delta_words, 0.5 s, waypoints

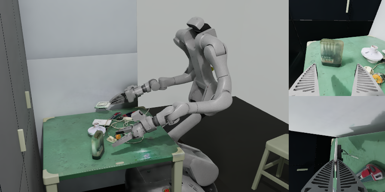R -237 773 1988, -92 33 -22, 29 94 20, 7. L -158 784 1459, -88 46 8, 6 -5 100, 119. Camera 877, 0 34 94, 100 0 0

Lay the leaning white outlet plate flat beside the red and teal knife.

R right 21 down 30 away 47 tipnear 7 cw 3 close 7 L left 52 down 42 near 26 tipnear 3 cw 5 tipright 1
